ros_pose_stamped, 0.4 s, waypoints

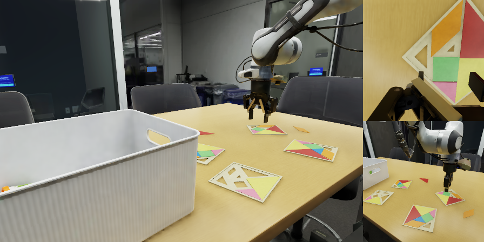R 642 -145 46, 1 -2 -100, -98 -21 -1, 65. Camera 26 535 273, 86 -45 -26, -47 -88 -2
pose: {position: {x: 0.6420, y: -0.1448, z: 0.0461}, orientation: {x: 0.778, y: -0.629, z: 0.010, w: 0.003}}
gripper: {position: 0.0652}

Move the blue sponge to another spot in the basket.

pose: {position: {x: 0.6355, y: -0.1419, z: 0.0635}, orientation: {x: 0.779, y: -0.627, z: -0.001, w: 0.001}}
gripper: {position: 0.0701}
